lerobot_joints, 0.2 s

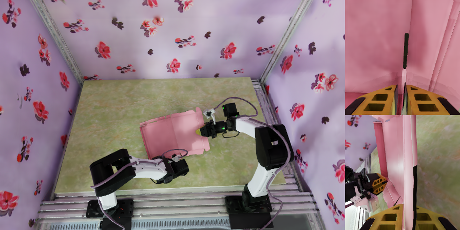R joints 8 104 57 -21 -67 -21, 323 -101 117, 1 94 -35, 72 -25 -65, 2. L joints -67 101 47 -35 -43 2, 209 104 25, 63 25 -73, -69 -26 -68, 9. Camera -150 43 986, 55 -2 -84, -3 -100 1
{"right_j1.pos": 8.0, "right_j2.pos": 103.6, "right_j3.pos": 57.0, "right_j4.pos": -20.9, "right_j5.pos": -67.5, "right_j6.pos": -21.4, "right_grip.pos": 2, "left_j1.pos": -67.4, "left_j2.pos": 100.7, "left_j3.pos": 47.4, "left_j4.pos": -35.5, "left_j5.pos": -43.0, "left_j6.pos": 2.3, "left_grip.pos": 10}

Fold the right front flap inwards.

{"right_j1.pos": 8.0, "right_j2.pos": 103.6, "right_j3.pos": 57.0, "right_j4.pos": -20.9, "right_j5.pos": -67.5, "right_j6.pos": -21.4, "right_grip.pos": 0, "left_j1.pos": -68.8, "left_j2.pos": 100.0, "left_j3.pos": 48.8, "left_j4.pos": -38.9, "left_j5.pos": -42.8, "left_j6.pos": 0.3, "left_grip.pos": 10}
